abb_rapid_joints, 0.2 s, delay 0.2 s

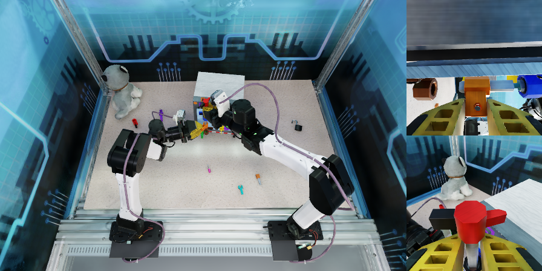R joints 37 93 67 12 -8 -3, 391 29 273, 67 70 -24, 73 -69 0, 12. L joints -13 119 47 77 63 -93, 382 57 148, 22 -97 3, -3 2 100, 19. Camera -151 34 984, 51 1 -86, 0 -100 -1
T_ROB_R: MoveAbsJ [37.3,93.1,67.1,12.1,-8.2,-2.8], vmax, fine, tool0;
T_ROB_R: g_MoveTo 11.7;
T_ROB_L: MoveAbsJ [-13.4,119.1,47.2,77.1,63.5,-93.4], vmax, fine, tool0;
T_ROB_L: g_MoveTo 18.8;

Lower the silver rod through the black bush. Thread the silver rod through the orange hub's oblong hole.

T_ROB_R: MoveAbsJ [37.0,93.5,64.2,14.5,-9.0,-3.1], vmax, fine, tool0;
T_ROB_R: g_MoveTo 0.0;
T_ROB_L: MoveAbsJ [-13.6,120.3,46.7,78.0,63.8,-94.0], vmax, fine, tool0;
T_ROB_L: g_MoveTo 0.0;
